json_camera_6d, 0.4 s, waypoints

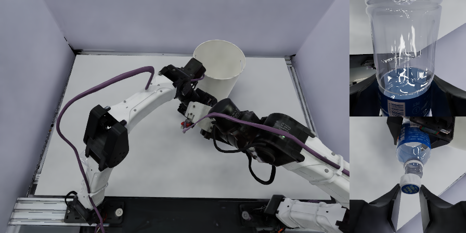R 147 26 600, -19 -17 97, 36 -93 -10, 28. L 130 6 729, 53 47 71, 65 -76 1, 56. Camera 799, 1 -47 -88
{"right": {"position": [0.147, 0.026, 0.600], "rotation": [-0.914, -0.330, -0.236, 0.360, -0.928, -0.096], "gripper": 0.028}, "left": {"position": [0.130, 0.006, 0.729], "rotation": [-0.539, -0.457, 0.708, 0.652, -0.758, 0.007], "gripper": 0.056}}

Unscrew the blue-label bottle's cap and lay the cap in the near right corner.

{"right": {"position": [0.148, 0.022, 0.590], "rotation": [-0.910, -0.328, -0.252, 0.364, -0.925, -0.111], "gripper": 0.000}, "left": {"position": [0.128, 0.004, 0.730], "rotation": [-0.541, -0.471, 0.697, 0.657, -0.754, 0.000], "gripper": 0.015}}
